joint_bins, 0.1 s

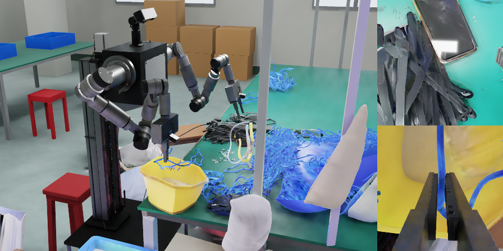R joints 126 -122 -79 -125 -64 143 -45, 243 -266 165, 0 -1 -100, -5 -100 1, 6. L joints -110 -84 106 -134 -8 134 -24, 400 407 164, 32 1 -95, 3 -100 0, 92. Camera 847 -1682 869, -32 88 -34, 94 34 0

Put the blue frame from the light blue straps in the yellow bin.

122 127 129 128 134 122 133 0 128 128 128 128 128 128 128 255
